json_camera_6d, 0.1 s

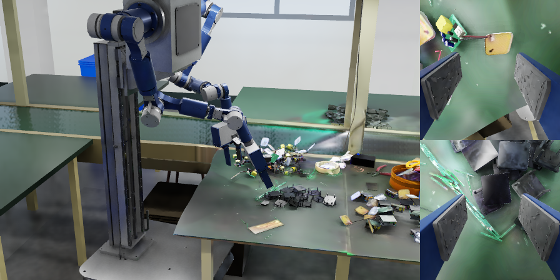R 215 156 1882, 42 82 38, 17 34 -92, 51. L 99 81 2057, 14 92 38, -77 34 -54, 52. Base. Camera 865, 0 -94 -34
{"right": {"position": [0.215, 0.156, 1.882], "rotation": [0.892, -0.451, -0.003, 0.169, 0.341, -0.925], "gripper": 0.051}, "left": {"position": [0.099, 0.081, 2.057], "rotation": [0.624, 0.211, -0.752, -0.768, 0.344, -0.541], "gripper": 0.052}, "base": [0.000, 0.000, 0.000]}

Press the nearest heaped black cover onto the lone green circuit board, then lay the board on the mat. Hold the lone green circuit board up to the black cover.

{"right": {"position": [0.215, 0.156, 1.882], "rotation": [0.892, -0.451, -0.003, 0.169, 0.341, -0.925], "gripper": 0.050}, "left": {"position": [0.099, 0.083, 2.058], "rotation": [0.624, 0.213, -0.752, -0.768, 0.343, -0.541], "gripper": 0.050}, "base": [0.000, 0.000, 0.000]}
